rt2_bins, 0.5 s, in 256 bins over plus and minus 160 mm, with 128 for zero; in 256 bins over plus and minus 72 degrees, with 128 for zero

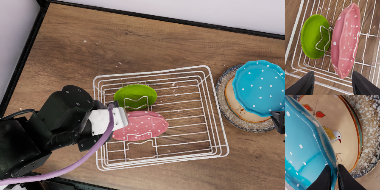R 369 -391 114, 52 20 -83, -78 -29 -56, 8. L 237 106 243, 40 -39 -83, -86 -48 -19, 45. Camera 151 1 758, 31 6 -95, 18 -98 0

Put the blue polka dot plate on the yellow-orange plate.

0 129 128 128 128 127 128 255 128 128 128 128 129 128 125
